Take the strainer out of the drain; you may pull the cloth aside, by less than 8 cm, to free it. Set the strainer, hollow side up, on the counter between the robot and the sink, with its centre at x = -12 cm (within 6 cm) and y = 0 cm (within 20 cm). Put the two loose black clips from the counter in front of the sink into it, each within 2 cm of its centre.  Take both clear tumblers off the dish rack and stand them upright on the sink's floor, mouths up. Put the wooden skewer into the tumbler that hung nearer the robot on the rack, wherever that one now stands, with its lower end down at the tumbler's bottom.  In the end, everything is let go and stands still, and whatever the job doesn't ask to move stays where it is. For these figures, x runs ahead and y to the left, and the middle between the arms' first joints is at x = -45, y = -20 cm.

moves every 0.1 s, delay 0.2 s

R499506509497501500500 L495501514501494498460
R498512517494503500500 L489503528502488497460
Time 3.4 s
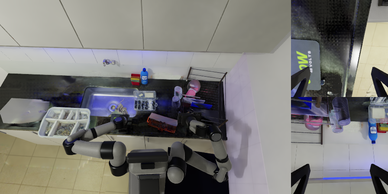C562 R550732351497563578400499497089e592750267 L444802350501600499502499400089e389715297

R497513518493503500500 L485504532503486497460
R497512517494502499500 L486507528502486497460
R497514519493503499500e507479510 L487507530502485496461e503508510
R498512518494503499500e506480510 L487505531503486497476e503506510
R496514518493502500500 L487504531503487497500
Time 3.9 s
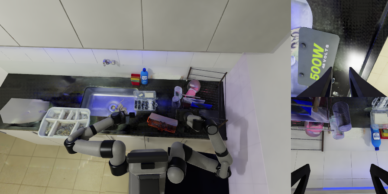C562 R549738360501571570400500502089e595744272 L438804363507600502523501403003e389719300

R496515519493502500500 L487501536504486496500
R497514518493502500500 L486505530502486497500
R496513517494502500500 L487510526501486497500
R497514520493503500500 L488510530502486496500
R497514518493503500500 L487508530503487497500
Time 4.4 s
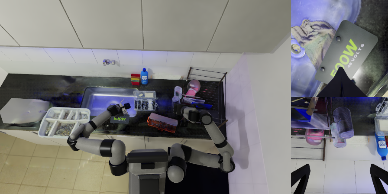C562 R548744368505578563400501506089e597736280 L432805378512599508544503410000e391724305

R497513518494503500500 L487512527502486497500
R497514518494503500500 L488516528502486496500
R497514518493502500500 L487517528502486496500
R496513517493502499500 L489521525501487497500
R497512518494502500500 L490524525501487497500
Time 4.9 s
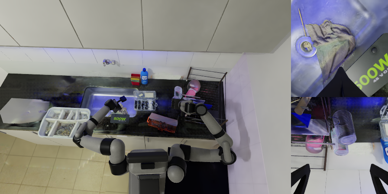C562 R546750378509585553401503511089e596728289 L425809393515598517563504423000e394733310

R496513518494502500500 L490528525502487497500
R498508511496502500500 L493519515501492498500
R497509511496502499500 L494523511501494498500
R498511514495502500500e495480516 L493527515502493498500
R497514518494503500500e492476520 L490535517502491498500
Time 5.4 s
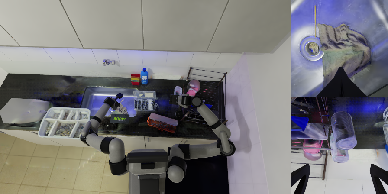C562 R545755385511589545401505515089e594721298 L421819403516596521575501434000e400743316

R498502513 L495527509500494499500
R495498514498501500500 L497527508501495499500
R497506516495502501500 L495530511502494499500
R497511517494502500500 L492534511502493499500
R495508510496501500500 L496530504500495499500
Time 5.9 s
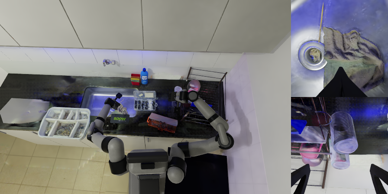C562 R545760392514592536402508519089e591714305 L417832410516595526582501443000e407751319

R496508508496501500500 L499523505500496499500
R497509508496502501500 L497518507501496499500
R497509507496501501500 L497516507501497499500
R496507505497501501500 L498514505501497499500
R497506504 L499512504
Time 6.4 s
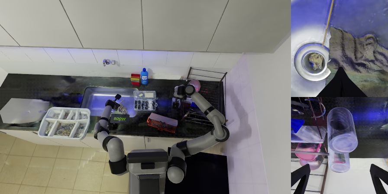C562 R544763398516594531403510520089e586709312 L414844412515595527586501449000e415756324

R497505503498501501500 L499509504
R498505502e495492505 L499508502500499499500
R499504502498500501500e495491505 L500504503
R498500503499500501500 L499503504501498499500
R497498504 L500504504
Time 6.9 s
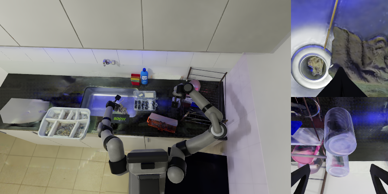C562 R544767399516595526403510522089e583707315 L414849413515595528587500451000e420757326

R497498503499500501500 L499505503
R498500501 L500503502
R498501500
L501499502
L499499501
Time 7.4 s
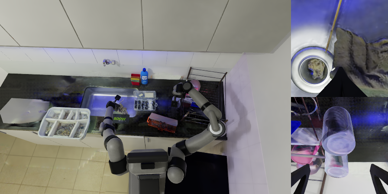C562 R543766401516595526403511521089e582705317 L414851414515595528588500452000e423757328

hold
hold
hold
hold
hold
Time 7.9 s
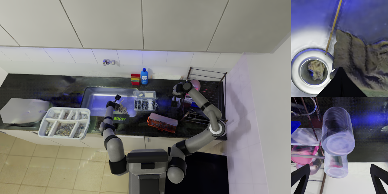C562 R543767400516595526403510521089e581705317 L414851415515595529588500452000e423757329

L500502499
L500504497
L501505496500499500500
L501505497
L500507495
L500508494
L500508494
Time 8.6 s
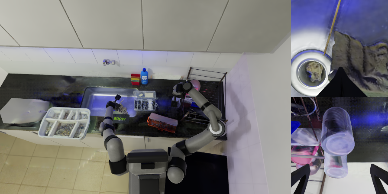C562 R543766400516595526403510521089e581705317 L415851414517594529588499453000e422758328

L500506495
L499506495
L500506495
L500508494
L500507495
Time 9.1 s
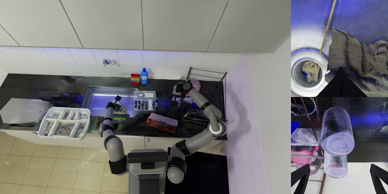C562 R543766400516595526403510521089e581705317 L415853413517594530588499453000e422759327

L499507495
L499506495
L500508494
L500507494
L500507494
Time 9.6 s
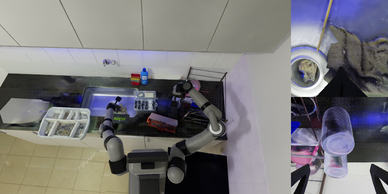C562 R543766400516595526403510521089e581705317 L415855412517594530588499453000e421760326

L501508493
L501509492
L501509492
L501510491
L501512490
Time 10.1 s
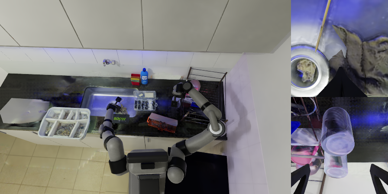C562 R543766400516595526403510521089e581705317 L415855412517594531588500453000e420761325

L502513489
L500500500500500500500
hold
hold
L500503497
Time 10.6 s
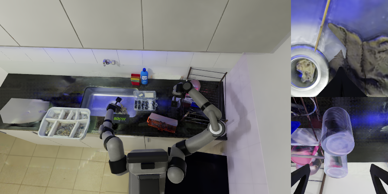C562 R543766400516595526403510521089e581705317 L415855412516594531588500453000e420762324

L500505495
L500506495
L508504496
L517503495
L522504493
L523504493
L522505492
L522505492
L512490503
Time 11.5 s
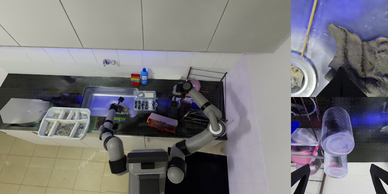C562 R543766400516595526403510521089e581705317 L424854411517593532588500453000e419762323

L501475513
L486471519503501499537
L477474521507502498537
L469491511507502497529
L468505501504502497508
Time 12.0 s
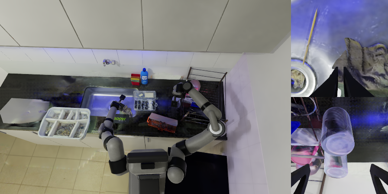C562 R543766400516595526403510521089e581705317 L423846417519592535587500451028e419760324

L475509499503502498500
L486508498502501499500
L492508499502501499500
L494509500502501498500
L494510499
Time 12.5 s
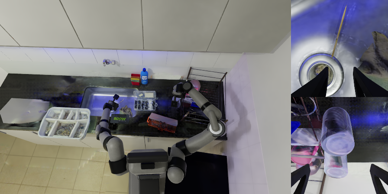C562 R543766400516595526403510521089e581705317 L412848417522589540586501450036e416759323

L498509499
L501506501501501499500
L502503502
L500502502502501499500
L498504501
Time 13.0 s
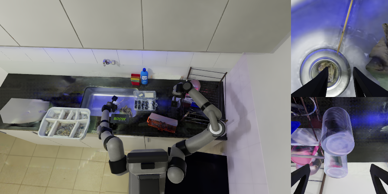C562 R543766400516595526403510521089e581705317 L409852417523588541586501449036e419760325

L498504501
L502504500
L505499503
L504498503
L502498502
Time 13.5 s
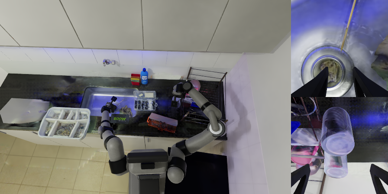C562 R543766400516595526403510521089e581705317 L407854416524588541586501449036e420760326

L501498502
L501497503
L501498502
L501498502
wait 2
L503504501500496500500
L504509501499491500500
L504511498499492500500
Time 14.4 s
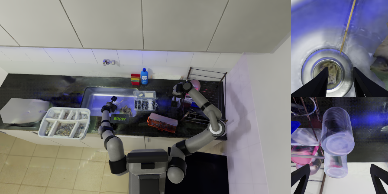C562 R543766400516595526403510521089e581705317 L408853417524587542586500450036e421760326

L503512493498495500500
L501512491499497501500
L497513490
L497513489
L496510490
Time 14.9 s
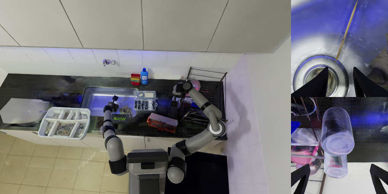C562 R543766400516595526403510521089e581705317 L411856417522587544590499456036e423761327

L495506494
L495506494
L497506495498499500475
L497506495498499500475
L497506495499499500486
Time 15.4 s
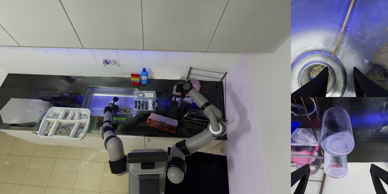C562 R543766400516595526403510521089e581705317 L410857416521587544590501457025e422762326

L501506494499500500490
L500506494499500500490
L501506494498500500490
L497501497
L494495500
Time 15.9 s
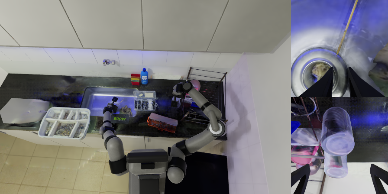C562 R543766400516595526403510521089e581705317 L409856416521587544590501457022e422761326

L492485505
L491476510
L490465519
L491458525
L494469518e497490504
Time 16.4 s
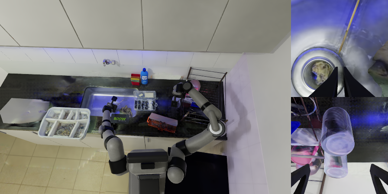C562 R543766400516595526403510521089e581705317 L408851418521588542590499457009e421759327

L497485509e497497500
L500500500
L500500500500500500500
L499497502
L499496503
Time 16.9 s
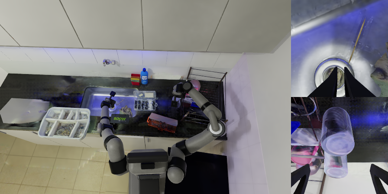C562 R543766400516595526403510521089e581705317 L406843423520588544590501456010e420756328

L499497502
L499508497500499500527
L499518492500499500527
L500526488499499500516
L501530484
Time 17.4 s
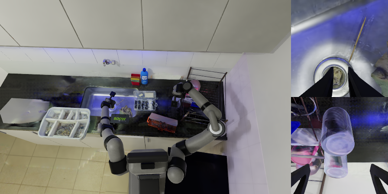C562 R543766400516595526403510521089e581705317 L406845423520587544590501457035e421757328

L503521488
L504513493
L500508496
L500506497
L501506495
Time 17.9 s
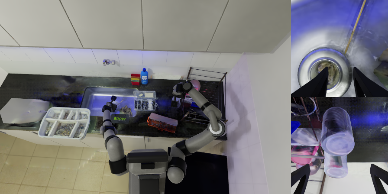C562 R543766400516595526403510521089e581705317 L406854417520588543590501457036e423761327

L500506494
L497506495
L493505496
L494504496
L497502498e497505495
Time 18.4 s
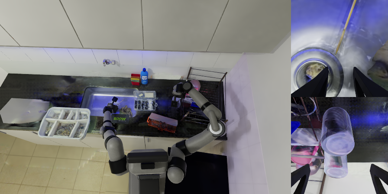C562 R543766400516595526403510521089e581705317 L409857415522588542590499457036e423762326

L497502498500499501475
L497502498500499501475
L496502498500499501485
L496502498500499501491
L496502498500499501491
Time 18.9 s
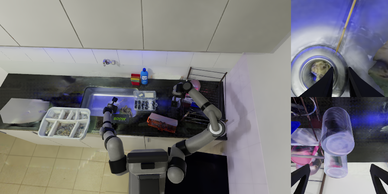C562 R543766400516595526403510521089e581705317 L409857416522587543590500456021e422763325

L496501498499499500491
L497495501
L498488503
L496478509
L493471514
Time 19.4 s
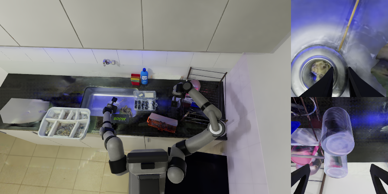C562 R543766400516595526403510521089e581705317 L409856415521588542590499457021e421762325

L490463522
L491456528503501501490
L497468521
L501484511
L503497503
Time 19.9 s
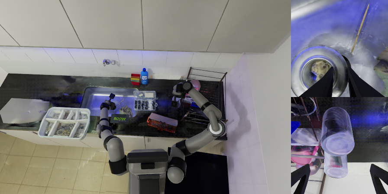C562 R543766400516595526403510521089e581705317 L403843422518588543591502458021e419757326

L503500500
L504498502
L503497503
L502497503
L502498502
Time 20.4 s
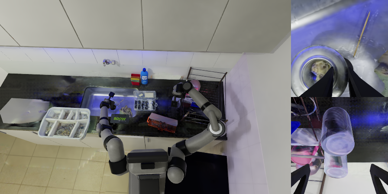C562 R543766400516595526403510521089e581705317 L404843421519588543591501458021e419756327

L500498501
L500498501
L500498502
L501498502
hold
hold
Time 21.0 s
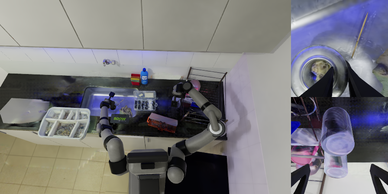C562 R543766400516595526403510521089e581705317 L404843422519588543591501458021e419756327

hold
L500496503501501500490e499499500
L501488509504505501490e496498499
L504475517508512502490e491495497
L507463523511519503490e487491496
L510454522512524504490e483488495
L518450517513529506490e480485493
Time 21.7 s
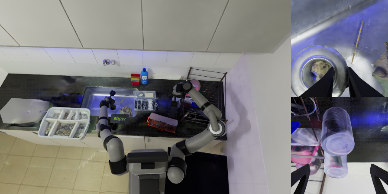C562 R543766400516595526403510521089e581705317 L407835427525585547583506445021e416754326

L526450507512534507490e477483491
L532455493509538507490e476481489
L535462477506542509490e476479487
L536471460503544510490e476478485
L533481443500545510490e476476483
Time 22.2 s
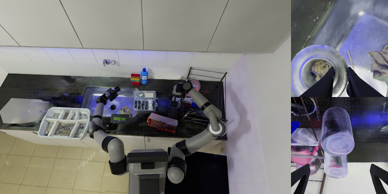C562 R543766400516595526403510521089e581705317 L423812428545580540533526409021e406746321

L526490429497545510490e477475482
L516497419494544511490e478475481
L507499414493542510490e480475480
L499499413492539509490e482476479
L491499416491535508490e485477480
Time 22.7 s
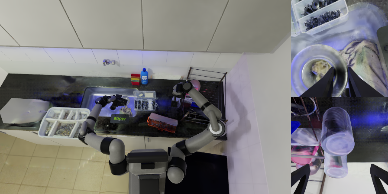C562 R543766400516595526403510521089e581705317 L440807392547588495454520414021e396735313

L487499423492531507490e487479481
L486497433493527505490e490481483
L486496445494521504490e492485486
L488496460495515503490e495488489
L492498477497509502490e497493494
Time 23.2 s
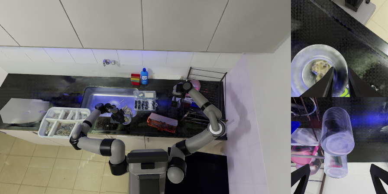C562 R543766400516595526403510521089e581705317 L437807355527589463415504447021e391726305

L496499491499504501490e499497497
L499499498
hold
hold
hold
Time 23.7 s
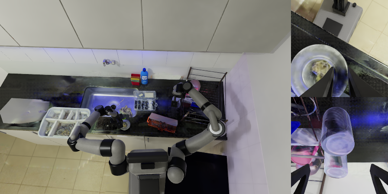C562 R543766400516595526403510521089e581705317 L435806350522588458411501454020e390725303

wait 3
L499514499
L499527499
L500527498
L505519498
L504507501500499499515
L503502503501499499515
L502501503500499499512
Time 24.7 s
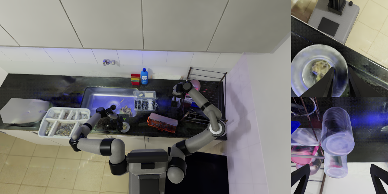C562 R543766400516595526403510521089e581705317 L434815348519588457410498456022e391728304

L502502502
L502501502
L502501502
L501501501
L498487502502501499500
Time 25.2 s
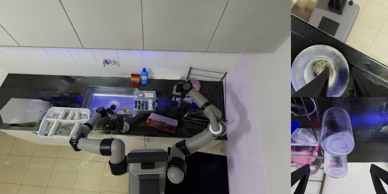C562 R543766400516595526403510521089e581705317 L434815349519588458410498456033e391728304

L495472503503502500500
L490475508508508501500
L485486512513512503500
L485500510513514503500e499492498
L487503508512514502500e499495498
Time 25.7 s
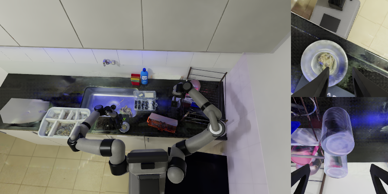C562 R543766400516595526403510521089e581705317 L430807353515593466407502464033e390724302

L486503510512514503500
L488502512513514502500
L489503509512513501500
L490506503509510501500
L492505502507508502500
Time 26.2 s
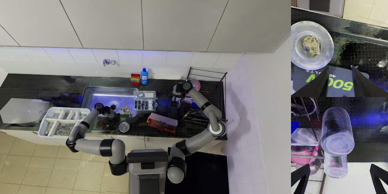C562 R543766400516595526403510521089e581705317 L424809358504599486401502488033e389723301

L496502500503505501500
L498501501503504500500
L497501502504505500500
L495502502504505501500
L496502500503505501500
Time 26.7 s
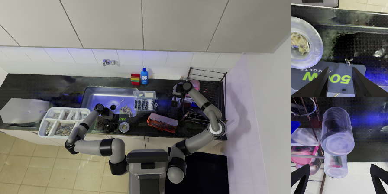C562 R543766400516595526403510521089e581705317 L421810360501600495400501498033e387723299

L497502501503505500500
L497501501504505500500
L498502499502503500500
L500501497
hold
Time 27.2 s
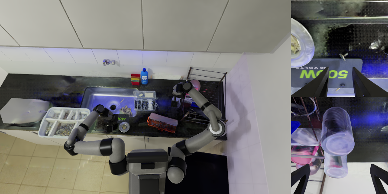C562 R543766400516595526403510521089e581705317 L419810361499600501400499506033e387724298

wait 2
L499509499
L498518499
L497525498
L498525498
L499515500500499500473
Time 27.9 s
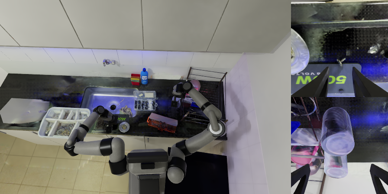C562 R543766400516595526403510521089e581705317 L417816360499600500400499507033e386726297

L500506501500499500473
L500501502500499500485
hold
L499501501500499500505
L499501501500499501505
